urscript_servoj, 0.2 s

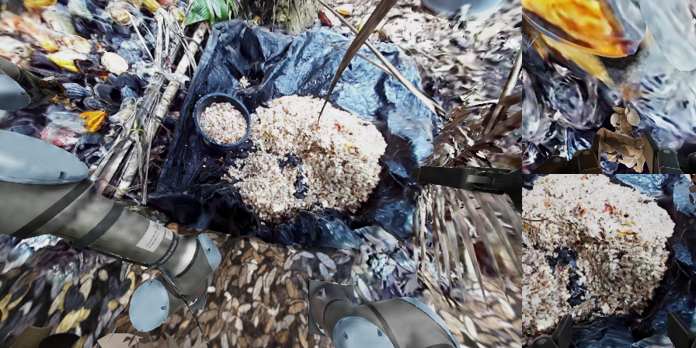R joints -72 -53 -111 -78 81 17, 372 -345 522, 47 -1 -88, -2 -100 0, 88. L joints -37 -122 -62 -55 89 181, 617 868 432, 32 42 -85, -79 62 0, 43. Camera 226 -38 807, 37 11 -92, 13 -99 -7
servoj([-1.2594, -0.9321, -1.9441, -1.3686, 1.4175, 0.2880]) # right
rq_move(0) # right
servoj([-0.6492, -2.1266, -1.0759, -0.9517, 1.5615, 3.1505]) # left
rq_move(131) # left

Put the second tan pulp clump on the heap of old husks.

servoj([-0.6502, -2.1239, -1.0620, -0.9687, 1.5620, 3.1499]) # left
rq_move(87) # left
